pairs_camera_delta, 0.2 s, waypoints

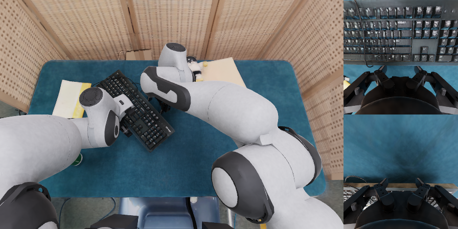R -76 -41 876, -28 57 77, 66 70 -28, 81. L -221 52 843, 4 32 95, 66 71 -27, 85. Camera 854, 0 -36 -93

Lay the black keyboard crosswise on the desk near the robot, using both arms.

R: position x=-6 y=+46 z=-28 rotation rx=-3.4 ry=-5.9 rz=-6.0 | L: position x=+56 y=+1 z=-29 rotation rx=+4.1 ry=-0.2 rz=-6.0 grip=+1
